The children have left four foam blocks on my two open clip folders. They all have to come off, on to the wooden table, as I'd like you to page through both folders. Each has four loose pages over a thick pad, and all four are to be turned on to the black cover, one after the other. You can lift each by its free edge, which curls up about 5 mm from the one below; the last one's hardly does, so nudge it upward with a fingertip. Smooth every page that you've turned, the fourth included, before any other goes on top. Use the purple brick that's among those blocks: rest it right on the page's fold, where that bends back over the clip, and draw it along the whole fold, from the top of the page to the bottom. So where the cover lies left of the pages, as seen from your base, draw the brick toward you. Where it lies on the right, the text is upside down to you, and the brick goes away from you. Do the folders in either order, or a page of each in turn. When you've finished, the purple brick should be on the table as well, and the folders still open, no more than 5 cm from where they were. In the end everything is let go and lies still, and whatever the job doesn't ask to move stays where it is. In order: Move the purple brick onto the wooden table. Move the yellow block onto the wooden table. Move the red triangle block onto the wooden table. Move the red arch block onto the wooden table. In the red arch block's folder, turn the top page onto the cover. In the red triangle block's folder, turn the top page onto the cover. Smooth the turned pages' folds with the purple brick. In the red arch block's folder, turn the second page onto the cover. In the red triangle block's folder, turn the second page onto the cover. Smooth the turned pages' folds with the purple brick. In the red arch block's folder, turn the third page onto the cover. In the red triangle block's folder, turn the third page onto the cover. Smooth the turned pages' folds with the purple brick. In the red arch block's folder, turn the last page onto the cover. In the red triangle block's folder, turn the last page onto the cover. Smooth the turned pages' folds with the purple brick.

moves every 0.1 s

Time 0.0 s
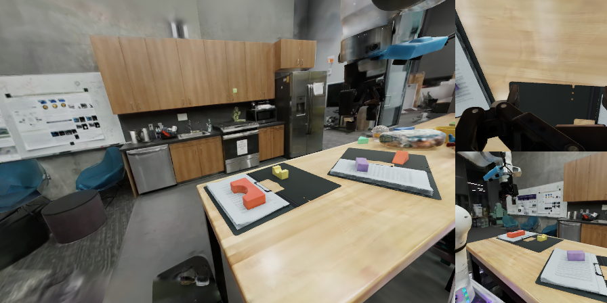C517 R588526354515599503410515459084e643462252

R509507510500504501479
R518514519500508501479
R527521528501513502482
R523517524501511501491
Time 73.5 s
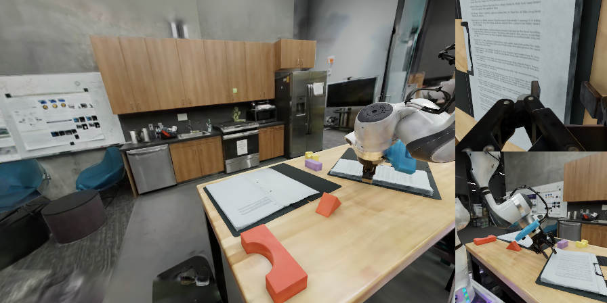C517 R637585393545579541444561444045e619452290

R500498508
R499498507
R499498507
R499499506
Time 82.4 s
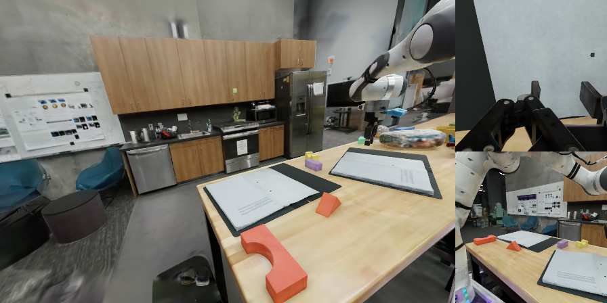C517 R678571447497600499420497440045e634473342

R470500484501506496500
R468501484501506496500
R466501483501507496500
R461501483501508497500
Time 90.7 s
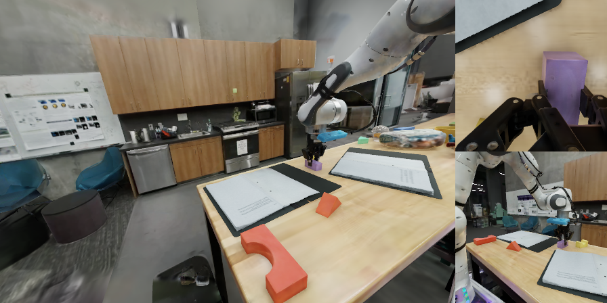C517 R602587437500600501406500467032e614465332

R517452492500498500468
R530455485499496500469
R541467479498495499469
R548482474497495498490
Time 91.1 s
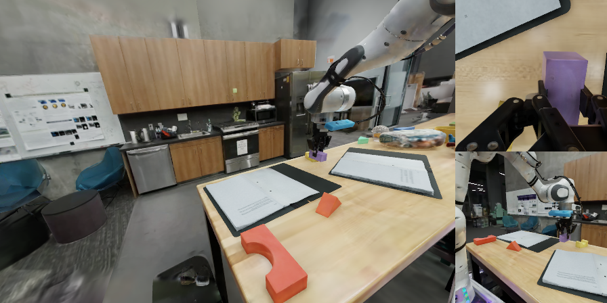C517 R609575436498600503407499464031e618461326

R549493471497494498490
R548498469497494498490
R533498475498495498490
R533497477499495498490
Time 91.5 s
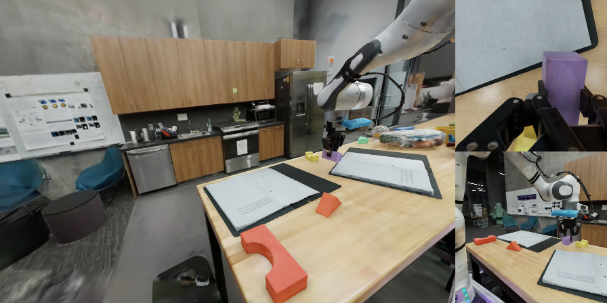C517 R622575430498600501408498460031e621459322

R535497477500494498490
R542497476500494498490
R534497481500495498490
R535497481500495498490
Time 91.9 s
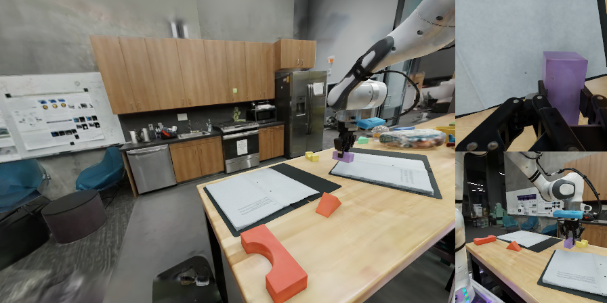C517 R632575425498600500410498456031e624457318

R537497481501495498490
R542497479501494498490
R547497477501494498490
R548497476500493498490
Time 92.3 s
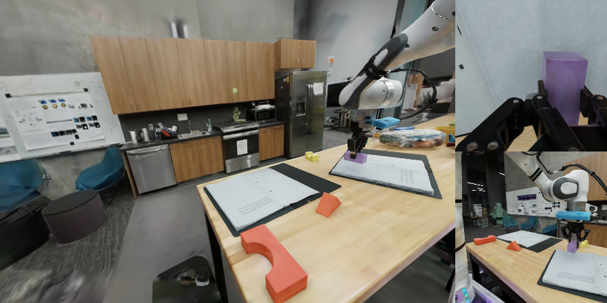C517 R644576420498600500413499451031e627457316

R547497476500493498490
R532497482500495498490
R532497482501495498490
R534497482501494498490
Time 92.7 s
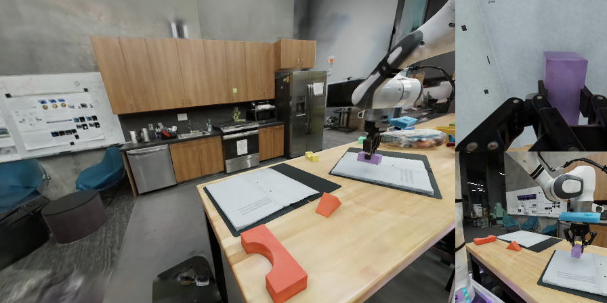C517 R655576415499600500415499447031e629456313

R541497479501494498490
R533497483500495499490
R534497482500495499490
R535497482500495499490
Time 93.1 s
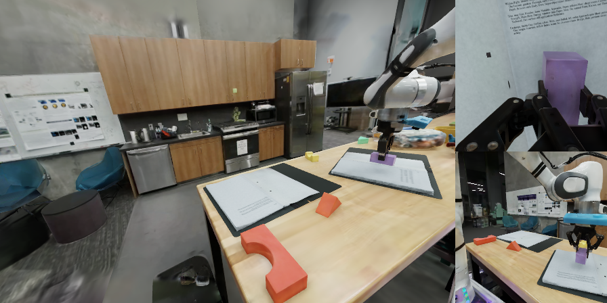C517 R666576411499600500418499443031e631455312

R540497480500494499490
R545497478500494499490
R547497477501494499490
R546498478501494499490
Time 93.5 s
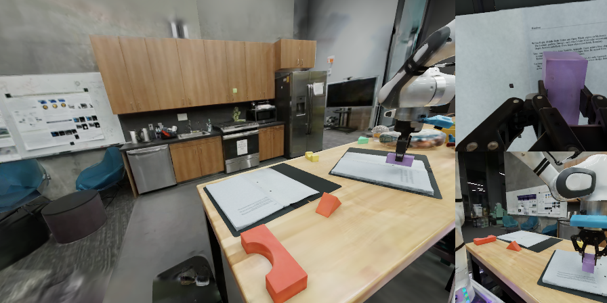C517 R679576405499600500421499438031e633455311

R531498484501495499490
R530498485500495499490
R531499486500495499490
R535500485500495499490
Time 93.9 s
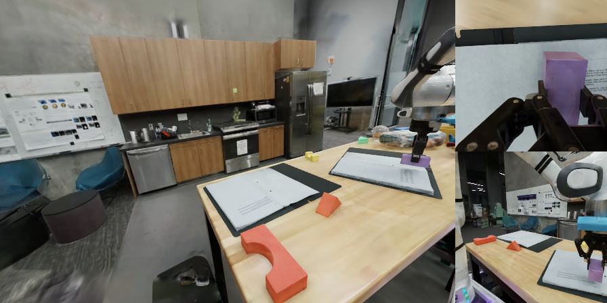C517 R689576400499600500425500434031e635455310

R531500487500496499490
R526507491500497499490
R520512496
R516516498500498500490
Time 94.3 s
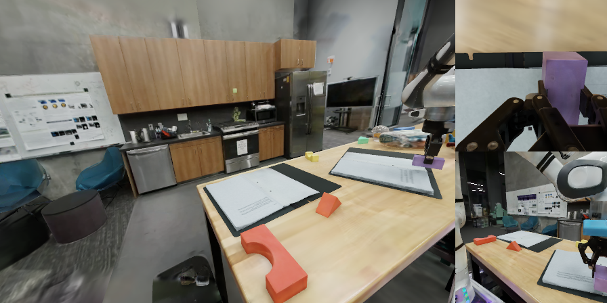C517 R696578396499600501427500432031e636456311

R514516498
R512512499
R509510500
R506508502
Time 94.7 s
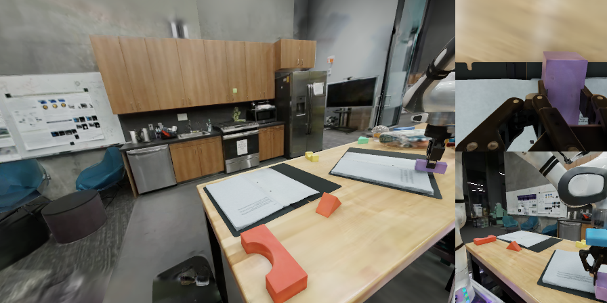C517 R698582395499600500427499431031e637457314

R505508502
R505509502
R504510502
R504509501
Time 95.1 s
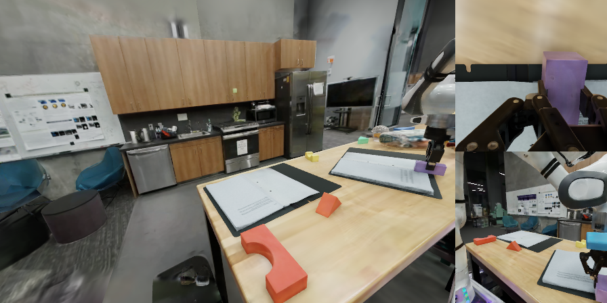C517 R698584396499600500427499431031e637457315

R504507501
R504507501
R504507501
R504507501
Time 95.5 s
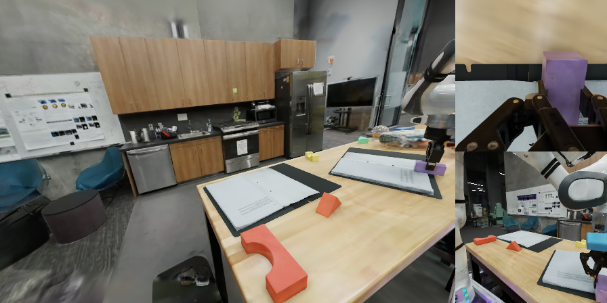C517 R699584396499600501427500431031e637458316

R504506501
R504506501
R503506501
R503506500
R503506500
R503506500
R503506500
R503506500
R503506500
R493506511
R483506521
R473506532
R464506539
R459508541
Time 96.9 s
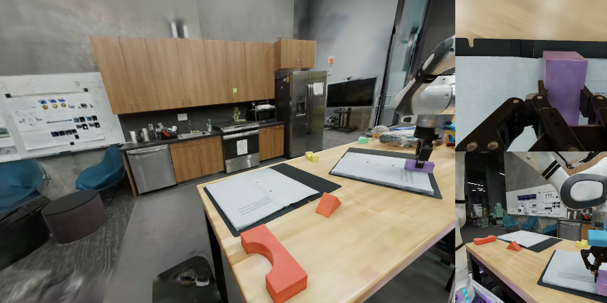C517 R693583403500600502429501430031e636458318

R459508541498502500490
R460508539498503500490
R460508538497503500490
R460508538497503500490
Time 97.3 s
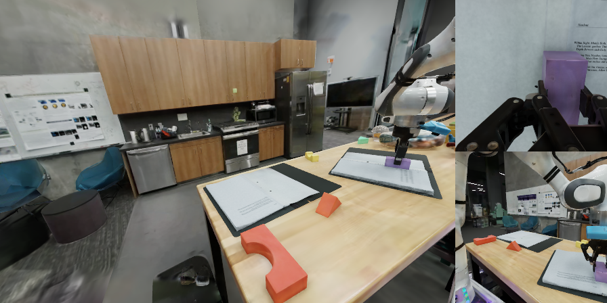C517 R683583414500600503430503429031e633460322

R459508537497503500490
R459508537496503501490
R459508536496504501490
R459508536496504501490
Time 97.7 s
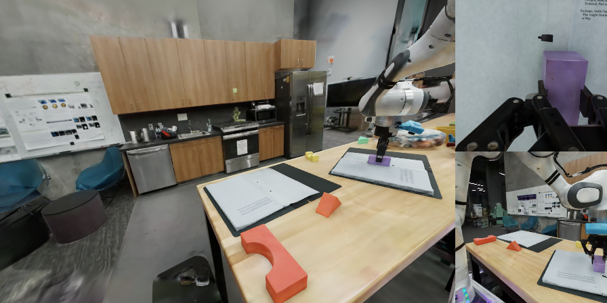C517 R673583425500600504430503429031e631462327

R459508536496504501490
R459508536496503501490
R459508537496503500490
R460508536496503500490
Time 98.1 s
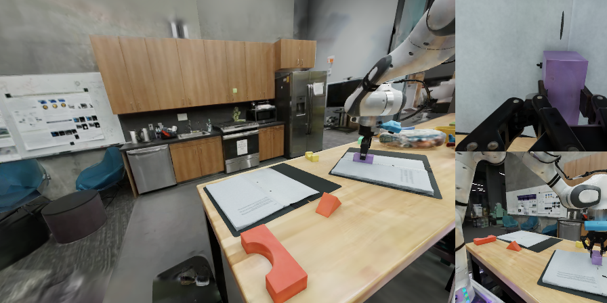C517 R662583436500600504430503429031e628465333

R461508536495503500490
R464508533495503500490
R467508530496504500490
R469508528496504500490
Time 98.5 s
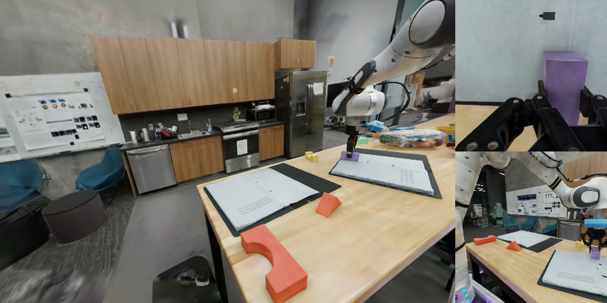C517 R654584445500600504430502429031e626469338

R470508526496504500490
R473486515496504500490
R475464505496504500490
R470463490497505500490
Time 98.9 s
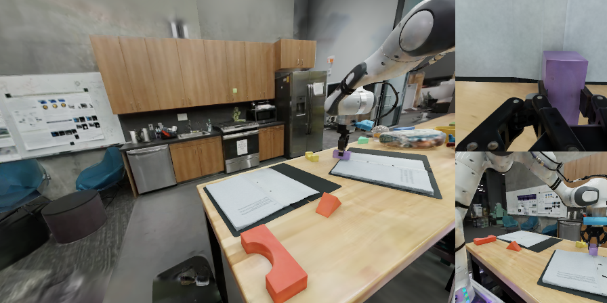C517 R646581450499600503429501430031e624471340

R467465478497505499490
R463472466497506499490
R471480466497505498490
R470485461497505498490
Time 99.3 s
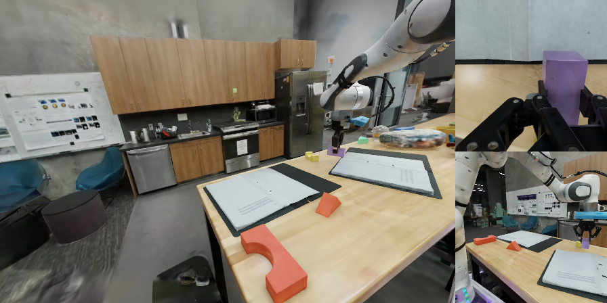C517 R637576446498600502427500432031e622467335

R470488460498505498490
R466489458499506498490
R473489465500505498490
R471489465500505498490
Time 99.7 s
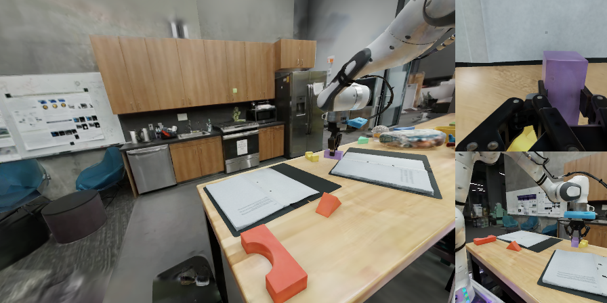C517 R627577437498600500425498434031e620463329

R471489464500506498490
R467490462501506498490
R473489467501505498490
R472489466501505498490
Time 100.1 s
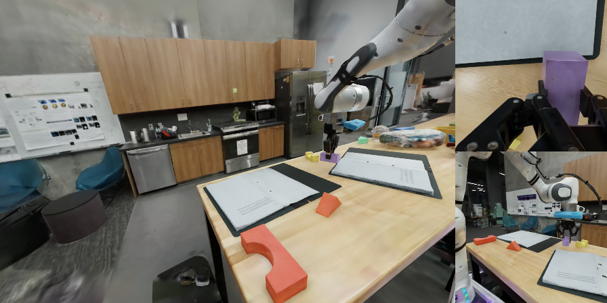C517 R618577429498600499423498436031e620459323

R471489465501505498490
R468490463501506498490
R475490468501505498490
R474490467501505498490
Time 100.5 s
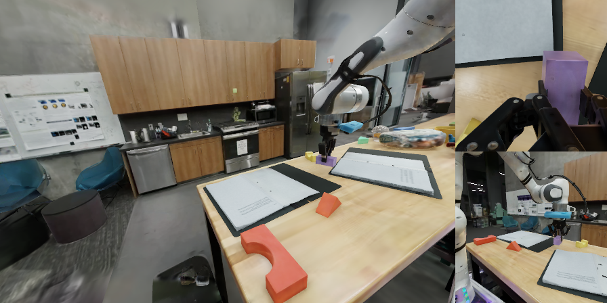C517 R608577421498600499421498438031e620457317

R473490466501505498490
R469490464501506498490
R475490470501505497490
R474490469502505497490
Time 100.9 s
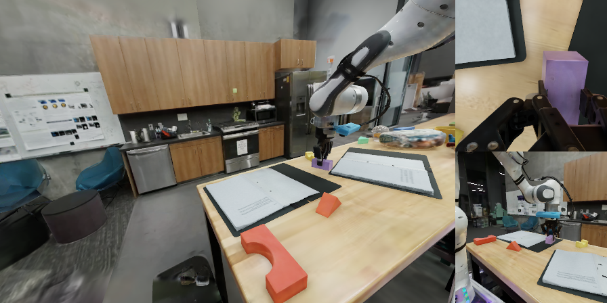C517 R599577413498600499420498440031e620455312

R473490468502505498490
R470491465502506498490
R477491470502505498490
R476490470502505498490
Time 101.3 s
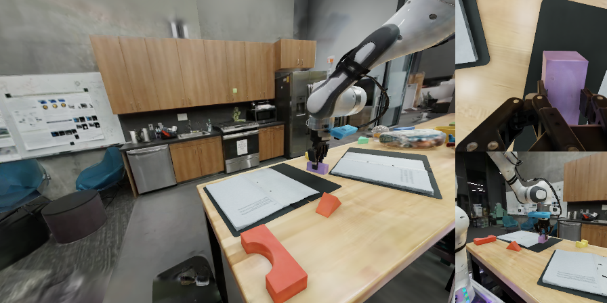C517 R590577406498600499418498443031e620454307

R474490469502505498490
R470491466501506498490
R477491472502505498490
R476491471502505498490
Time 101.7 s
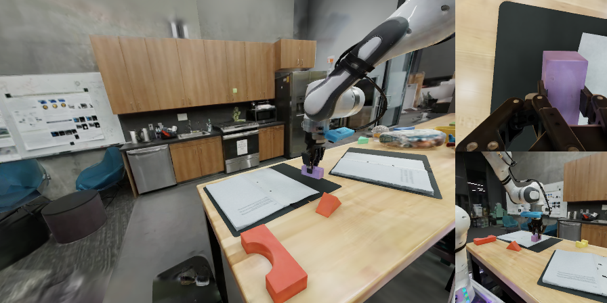C517 R580577398498600499416497445031e620453303

R475492470502505498490
R471492467502506497490
R477492473502505498490
R476491472502505498490
